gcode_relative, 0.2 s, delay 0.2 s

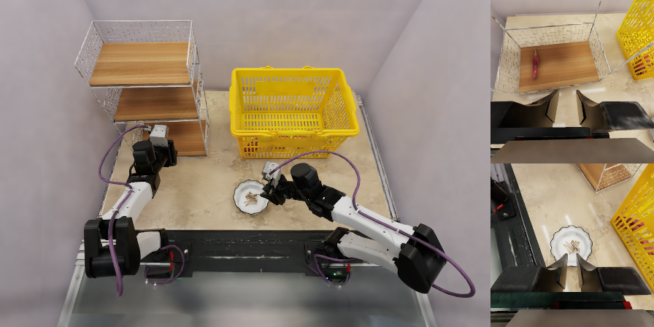R 184 -55 125, 33 81 -49, 93 -38 -1, 21. L 351 299 119, 89 -11 -43, -11 -99 4, 37. Camera -162 17 957, 48 -1 -88, 0 -100 1

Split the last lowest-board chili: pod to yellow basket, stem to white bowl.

T1 G91 G1 X0.0 Y0.0 Z0.0 A0.0 B0.0 C0.0 S22.2
T2 G91 G1 X1.4 Y21.7 Z-16.5 A0.0 B-0.8 C2.6 S36.8
